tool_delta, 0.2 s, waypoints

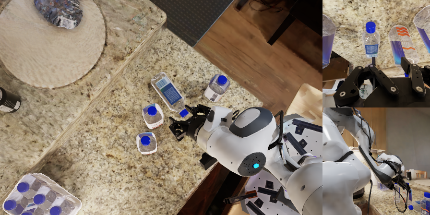R 55 1005 183, -44 75 50, -80 -7 -60, 60. Camera 1150, 0 98 20, 100 0 0

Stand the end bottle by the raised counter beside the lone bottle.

R544464529507493496500
